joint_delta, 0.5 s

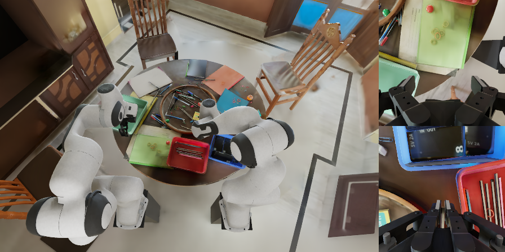R joints -1 5 24 -146 -3 149 93, 413 -122 104, -3 0 -100, -93 38 2, 6. L joints 0 -40 1 -153 -1 112 46, 330 308 309, -1 -2 -100, -100 -2 1, 85. Camera -191 -30 1257, 50 1 -87, 2 -100 1

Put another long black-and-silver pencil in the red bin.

R545376535364599538426494
